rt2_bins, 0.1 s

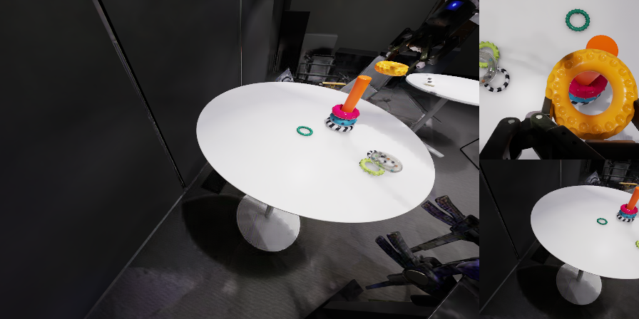R 629 -182 219, 11 51 -85, 98 -18 2, 79. Camera 348 501 364, 62 -30 -73, -43 -90 1

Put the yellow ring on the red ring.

0 131 134 128 128 127 129 94
